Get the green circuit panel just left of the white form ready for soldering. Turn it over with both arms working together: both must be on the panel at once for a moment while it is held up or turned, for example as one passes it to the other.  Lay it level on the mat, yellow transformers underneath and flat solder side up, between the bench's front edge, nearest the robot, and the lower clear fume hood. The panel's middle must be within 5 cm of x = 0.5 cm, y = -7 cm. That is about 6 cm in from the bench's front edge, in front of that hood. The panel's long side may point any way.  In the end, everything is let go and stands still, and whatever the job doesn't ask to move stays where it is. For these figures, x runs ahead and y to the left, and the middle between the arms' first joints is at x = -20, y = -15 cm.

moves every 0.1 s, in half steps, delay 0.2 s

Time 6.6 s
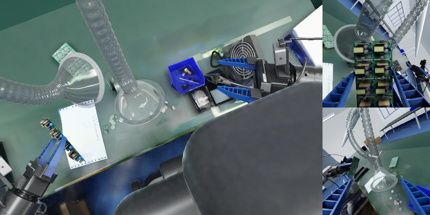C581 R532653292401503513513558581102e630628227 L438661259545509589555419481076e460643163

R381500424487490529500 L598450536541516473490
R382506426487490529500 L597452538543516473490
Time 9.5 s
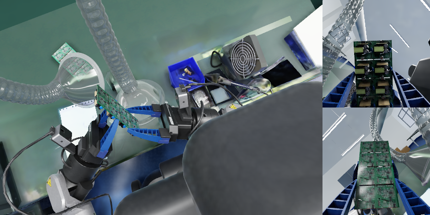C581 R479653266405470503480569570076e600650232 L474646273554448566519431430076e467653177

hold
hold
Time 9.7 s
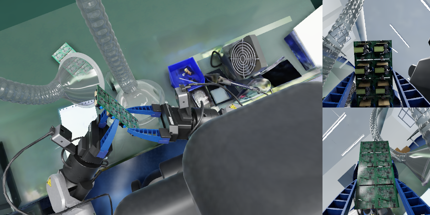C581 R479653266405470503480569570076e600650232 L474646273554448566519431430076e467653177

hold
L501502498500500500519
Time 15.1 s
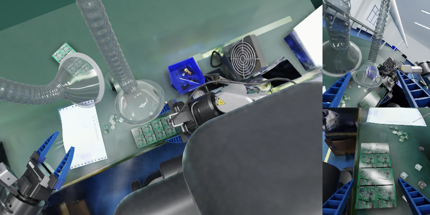C581 R503728268428564472463499593092e606646266 L438659255552498585567439458093e442626156

R564446509
R563444507
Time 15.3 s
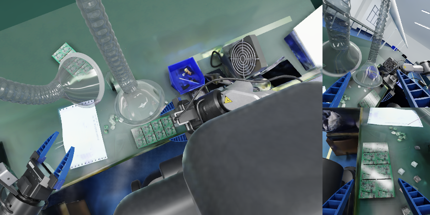C581 R507724269428564472463499593092e611643267 L438659255552498585567439458093e442626156

R554454503
R543466502
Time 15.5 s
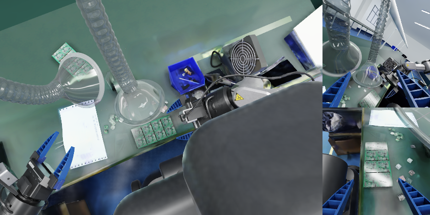C581 R515717270428564472463499593092e619637267 L438659255552498585567439458093e442626156

R529478500
R520486500
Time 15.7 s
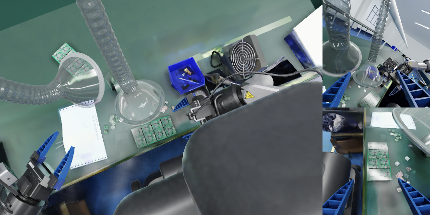C581 R518714270428564472463499593092e622635267 L438659255552498585567439458093e442626156

R510494498
R507500499
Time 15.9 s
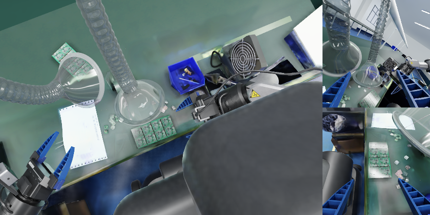C581 R520711270428564472463499593092e625632267 L438659255552498585567439458093e442626156

R504502500
R504502500
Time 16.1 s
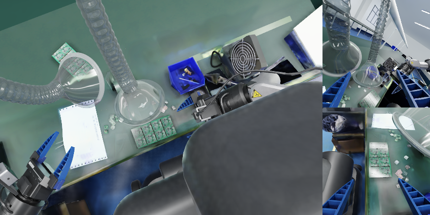C581 R520711270428564472463499593092e625632267 L438659255552498585567439458093e442626156

R504502500
R504502500
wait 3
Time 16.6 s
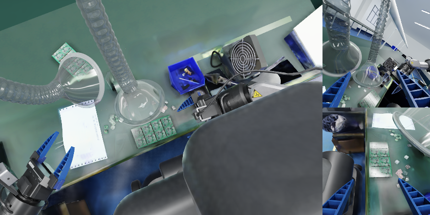C581 R521711270428564472463499593092e625632267 L438659255552498585567439458093e442626156

hold
hold
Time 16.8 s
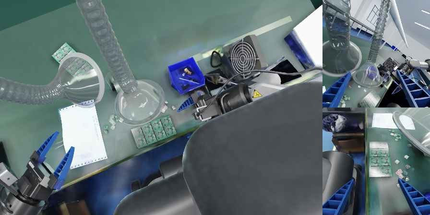C581 R521711270428564472463499593092e625632267 L438659255552498585567439458093e442626156

hold
hold
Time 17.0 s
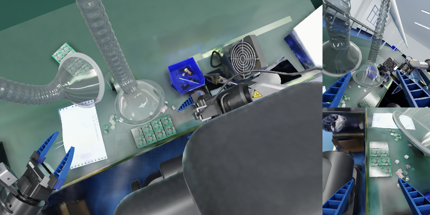C581 R521711270428564472463499593092e625632267 L438659255552498585567439458093e442626156

hold
hold
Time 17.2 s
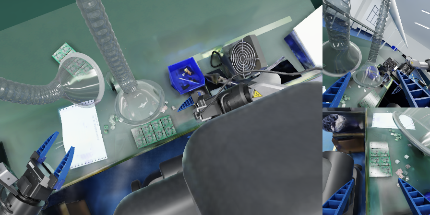C581 R521711270428564472463499593092e625632267 L438659255552498585567439458093e442626156

hold
hold
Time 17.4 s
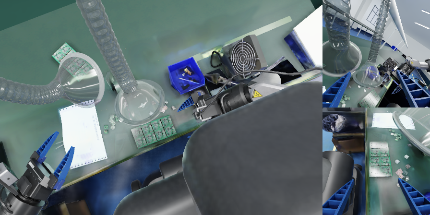C581 R521711270428564472463499593092e625632267 L438659255552498585567439458093e442626156

hold
hold
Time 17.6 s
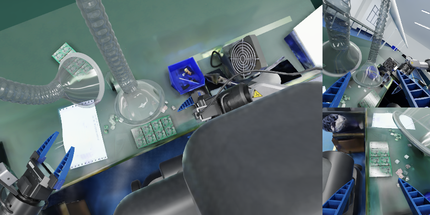C581 R521711270428564472463499593092e625632267 L438659255552498585567439458093e442626156

hold
hold
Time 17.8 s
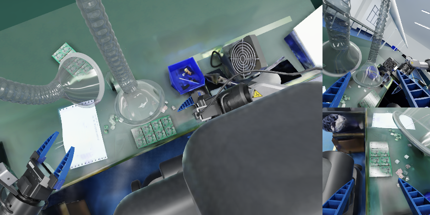C581 R521711270428564472463499593092e625632267 L438659255552498585567439458093e442626156

done
